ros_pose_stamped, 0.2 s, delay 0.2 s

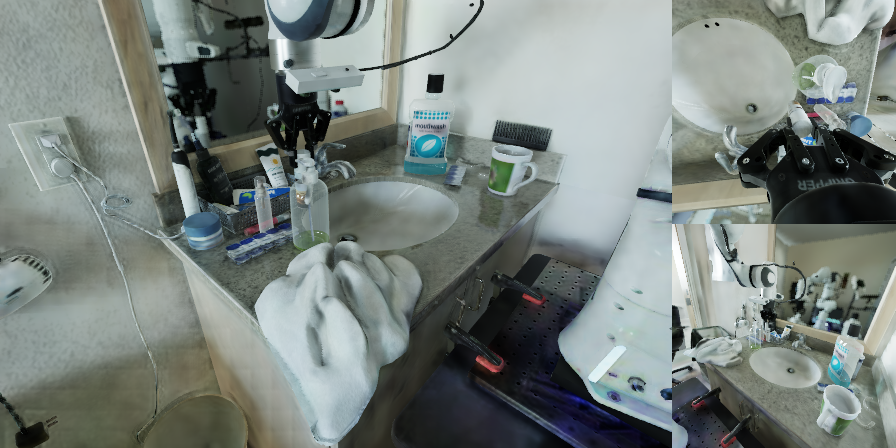R 575 100 151, 1 -1 -100, 17 99 -1, 34. Camera 68 531 380, 60 -63 -50, -73 -69 -1
pose: {position: {x: 0.5746, y: 0.1001, z: 0.1513}, orientation: {x: 0.085, y: 0.996, z: -0.004, w: 0.005}}
gripper: {position: 0.0338}

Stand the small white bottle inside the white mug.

pose: {position: {x: 0.5155, y: -0.0056, z: 0.1981}, orientation: {x: 0.078, y: 0.997, z: -0.003, w: 0.000}}
gripper: {position: 0.0003}
